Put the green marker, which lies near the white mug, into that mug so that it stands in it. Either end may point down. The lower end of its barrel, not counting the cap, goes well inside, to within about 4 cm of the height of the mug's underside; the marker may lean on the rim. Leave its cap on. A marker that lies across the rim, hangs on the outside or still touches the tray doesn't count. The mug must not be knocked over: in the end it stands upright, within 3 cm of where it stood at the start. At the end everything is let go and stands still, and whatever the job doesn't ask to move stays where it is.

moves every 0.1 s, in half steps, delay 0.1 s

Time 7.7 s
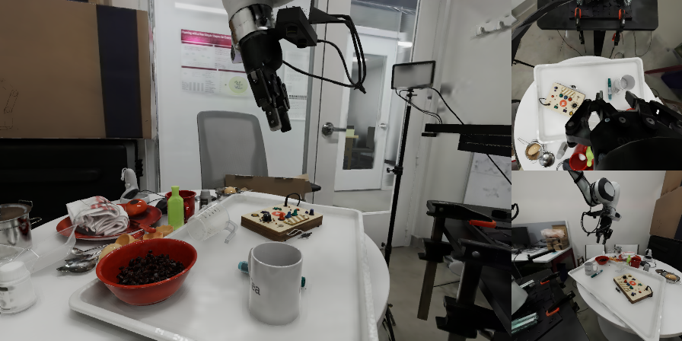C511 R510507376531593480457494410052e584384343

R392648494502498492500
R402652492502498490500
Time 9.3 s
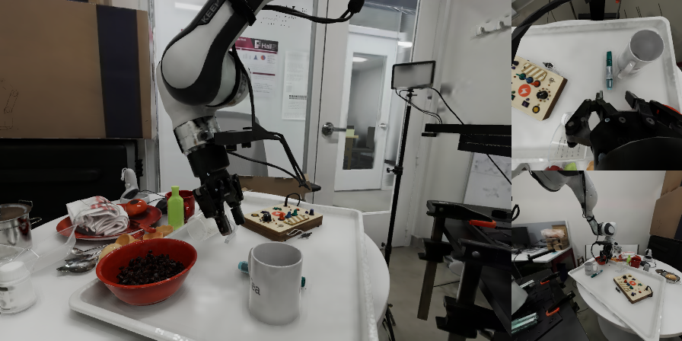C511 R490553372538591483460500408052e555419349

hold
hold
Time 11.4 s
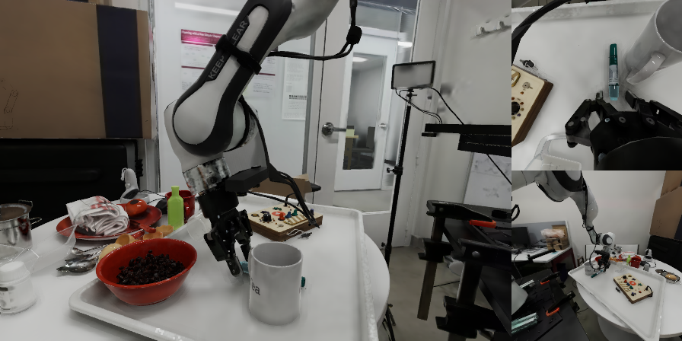C511 R496572369540590483461501408052e551429350

hold
R498502499500500504460
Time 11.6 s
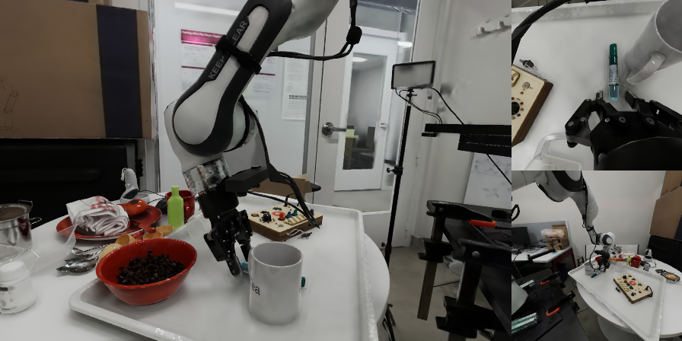C511 R496573369540590484461501408052e551429350

R501502498499500502460
R504502497499500502460
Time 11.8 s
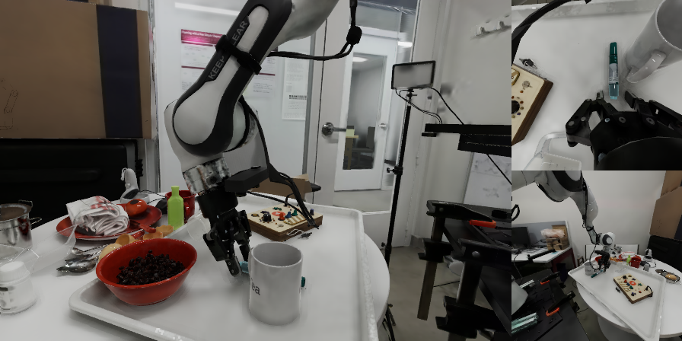C511 R496573369540590484461501408045e551429350

R504500497499500502460
R504498497499500502468
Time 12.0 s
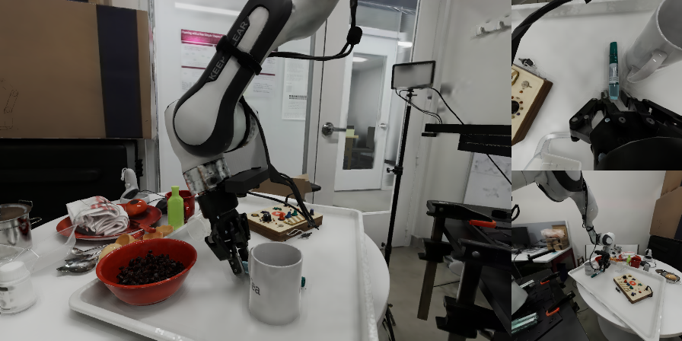C511 R496573369539591484461501408027e551429350

R505498498498500499477
R504482500498500499479
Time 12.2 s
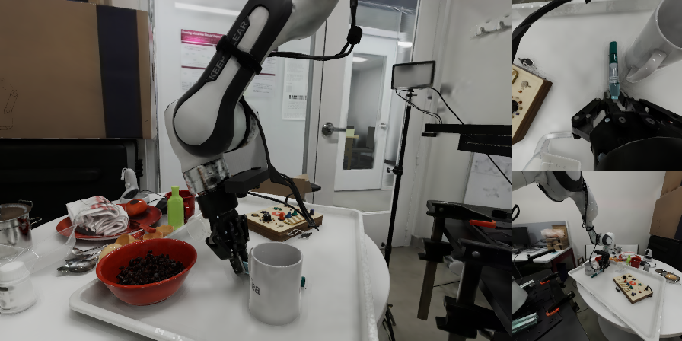C511 R495573369539591484461501408021e551429350

R505468503498500499479
R506438505497500501479
R507408510
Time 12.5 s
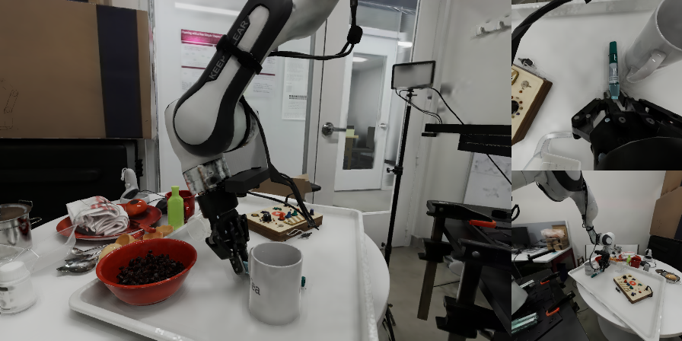C511 R495573369539591484461501408021e551429350

R508380511492484516490
R513362510486470529490
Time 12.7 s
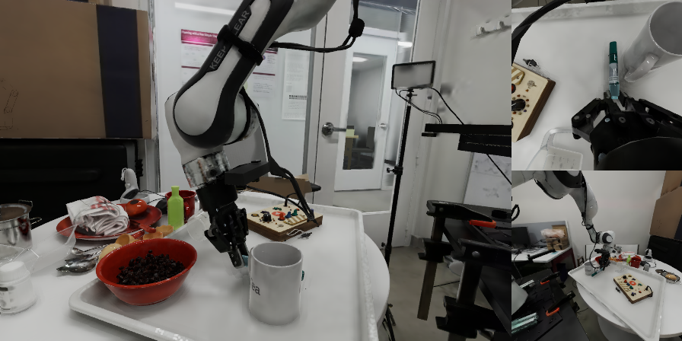C511 R494568370537591484461500408021e552424349

R518362504481458540490
R526368497476452546490
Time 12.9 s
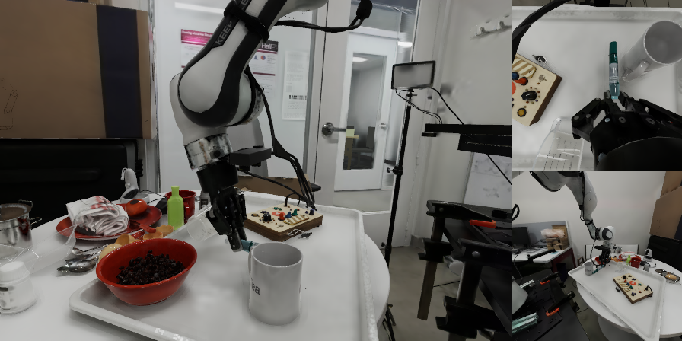C511 R493560371532594485468495405021e556417350

R529378489475448548490
R531386486476448551490
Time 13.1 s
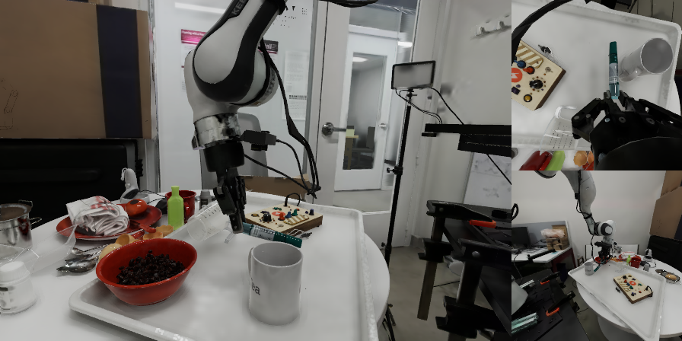C511 R493551372522596483481487403021e562408351

R530390483476448551490
R527390480478446552490
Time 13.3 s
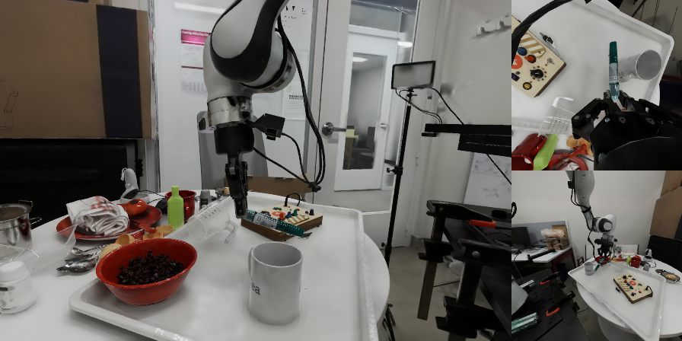C511 R494544371512597479495479402021e569400353

R527392475480446552490
R525394470480446552490
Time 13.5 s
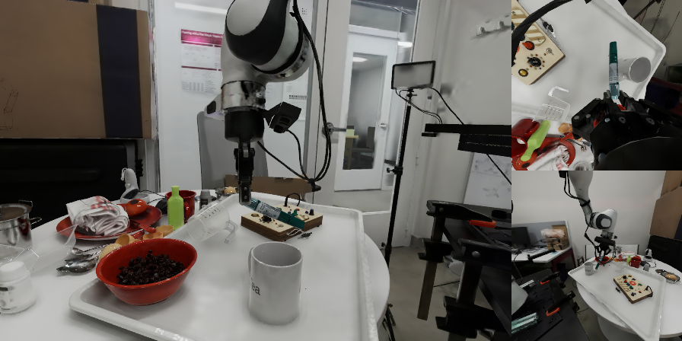C511 R495537369503596474511474404021e576395355

R527400462482446553490
R526404455482446553490
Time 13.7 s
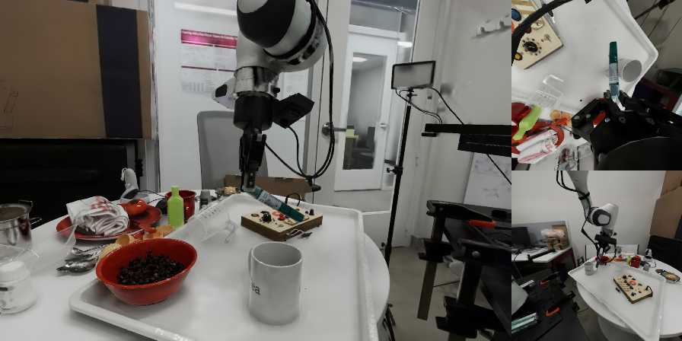C511 R496531368496595469523471407021e581391355

R526416444483448554490
R526424435483448554490
